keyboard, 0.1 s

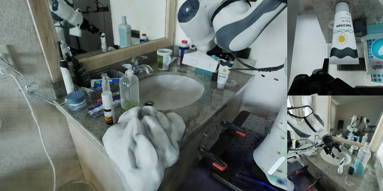R 319 241 715, 58 60 55, -69 0 73, 87. Camera 392, -1 50 86, 100 2 0

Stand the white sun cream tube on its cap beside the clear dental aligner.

> x1
